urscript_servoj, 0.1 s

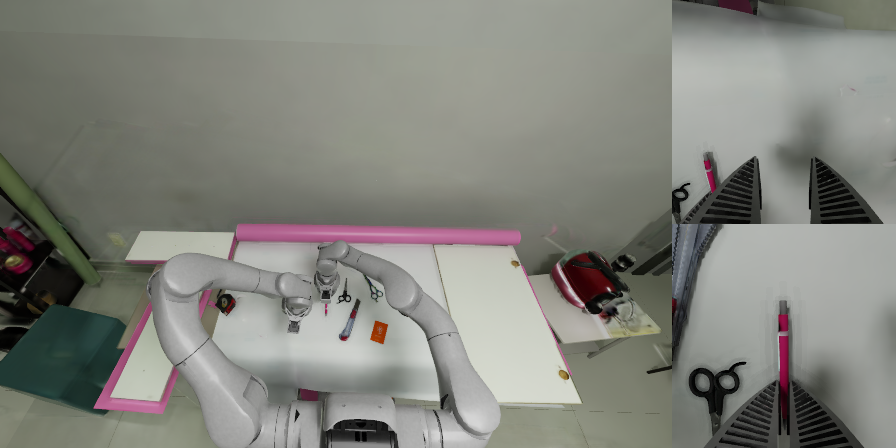R joints 22 9 -124 -45 1 35 57, 551 84 23, 12 0 -99, 0 100 0, 8. L joints -68 38 151 -135 14 -5 -53, 420 198 122, 27 14 -95, 2 99 15, 53. Camera -101 58 1227, 66 0 -75, 3 -100 2
servoj([0.3924, 0.1503, -2.1632, -0.7889, 0.0228, 0.6084, 0.9988]) # right
rq_move(239) # right
servoj([-1.1895, 0.6692, 2.6413, -2.3596, 0.2467, -0.0877, -0.9240]) # left
rq_move(142) # left

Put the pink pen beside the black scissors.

servoj([0.3896, 0.1545, -2.1642, -0.7854, 0.0222, 0.6112, 1.0003]) # right
rq_move(255) # right
rq_move(139) # left
